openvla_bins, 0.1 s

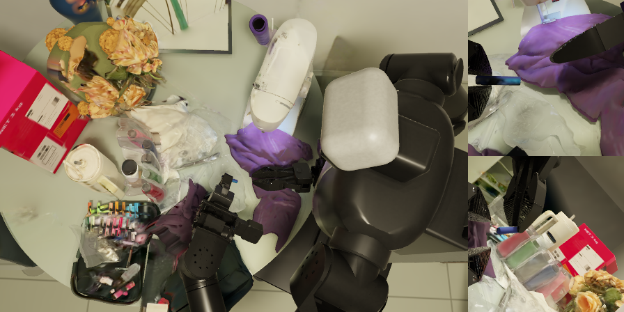R 67 69 1133, -100 3 0, -2 -58 81, 27. L -26 68 1111, 11 -41 91, -45 79 41, 9. Camera 1258, 0 -28 -96

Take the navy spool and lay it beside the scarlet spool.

127 128 128 128 128 128 78 130 127 128 130 128 131 0
